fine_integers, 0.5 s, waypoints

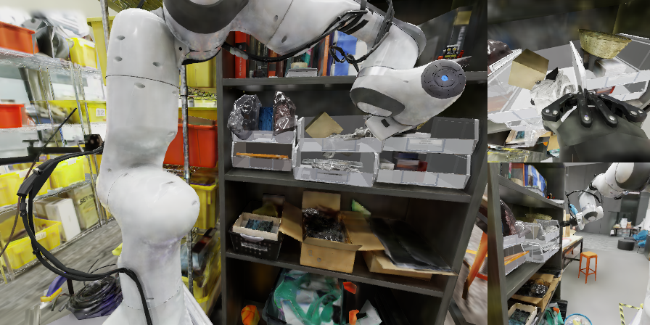R 693 -176 205, 82 44 -38, 43 -90 -12, 7. Camera -100 -380 289, 65 71 -27, 74 -67 1
69316,-17586,20529,-23140,-4239,-15074,681

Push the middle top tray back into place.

68846,-17344,20515,-23111,-4307,-15006,0
